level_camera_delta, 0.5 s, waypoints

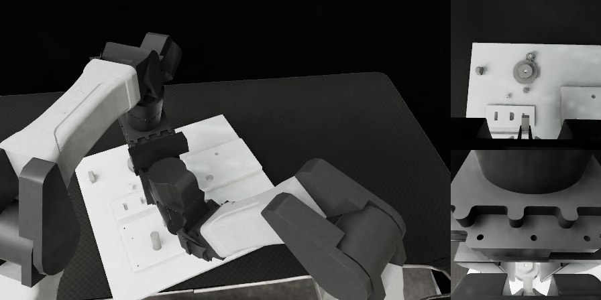R -142 613 533, -42 15 89, 90 -1 43, 10. L -142 567 534, -21 89 42, 90 1 43, 27. Camera 711, 0 72 70, 100 0 0

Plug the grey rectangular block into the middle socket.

R500504500501500500490 L500500500500500500499
